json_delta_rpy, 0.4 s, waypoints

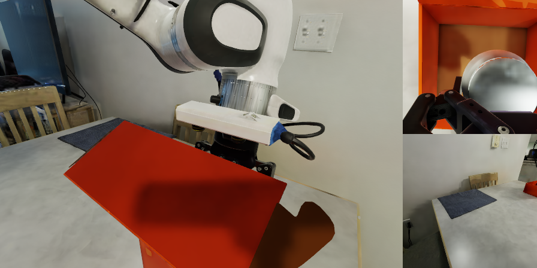R 579 -313 150, -28 0 -96, 1 100 -1, 80. Camera 321 -436 416, 76 51 -41, 57 -82 3

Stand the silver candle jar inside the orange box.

{"arm": {"position": {"x": 3.6, "y": -15.5, "z": 0.0}, "rotation": {"roll": 0.2, "pitch": -0.4, "yaw": -0.4}, "grip": 0.80}}
